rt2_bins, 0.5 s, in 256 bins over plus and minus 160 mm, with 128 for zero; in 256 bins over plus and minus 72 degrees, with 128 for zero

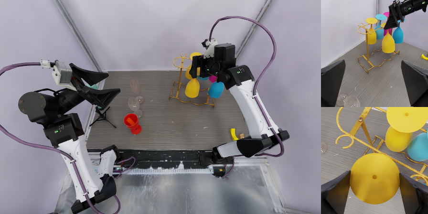R 382 -170 369, 82 31 -49, 31 -95 -7, 75. L 188 201 510, 61 -79 12, -79 -61 0, 86. Camera -112 13 855, 49 2 -87, 0 -100 -3

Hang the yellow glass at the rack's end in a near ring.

0 139 122 126 128 129 126 156 128 128 128 128 128 128 0
